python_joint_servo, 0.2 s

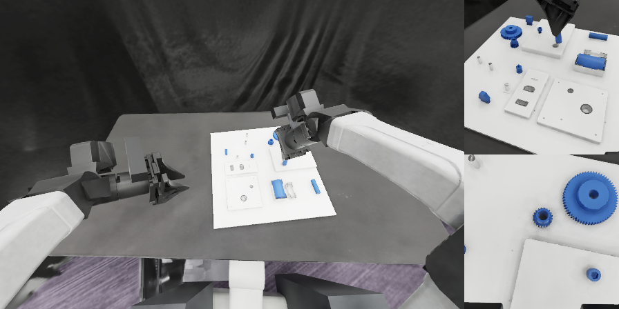R joints 14 117 94 -41 0 0, 442 -142 66, 42 11 -90, 24 -97 -1, 13. L joints 11 89 61 -35 61 61, 344 182 130, 37 -82 -43, -91 -41 0, 35. Camera 157 37 547, 54 1 -84, -4 -100 -4
right.servo_j([0.237, 2.037, 1.638, -0.717, -0.004, 0.000])
right.gripper.move(0.013)
left.servo_j([0.184, 1.554, 1.061, -0.615, 1.070, 1.058])
left.gripper.move(0.035)

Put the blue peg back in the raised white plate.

right.servo_j([0.236, 2.031, 1.634, -0.697, -0.008, -0.003])
right.gripper.move(0.000)
